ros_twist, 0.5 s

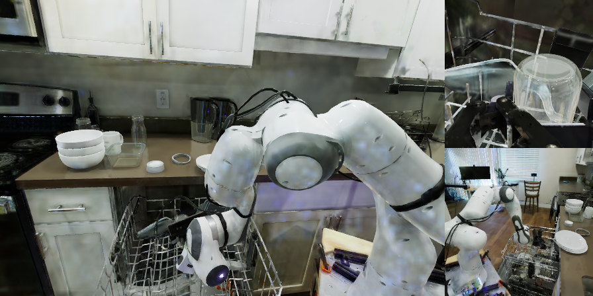R 659 -46 -186, 77 -58 -25, -57 -81 12, 64. Camera 224 544 419, 40 -85 -34, -89 -44 6

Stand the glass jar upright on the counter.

twist: {linear: {x: -0.004, y: 0.028, z: 0.184}, angular: {x: 0.11, y: -0.41, z: -0.23}}
gripper: {position: 0.024}
